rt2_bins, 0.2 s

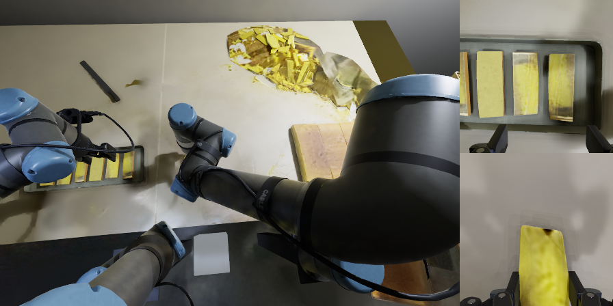R 410 115 20, -1 0 -100, -87 -49 1, 48. L 373 417 135, -1 0 -100, 5 -100 0, 76. Camera 130 20 765, 36 -7 -93, -8 -100 4

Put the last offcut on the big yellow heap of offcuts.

0 128 128 137 128 128 128 113 126 133 145 127 129 128 1
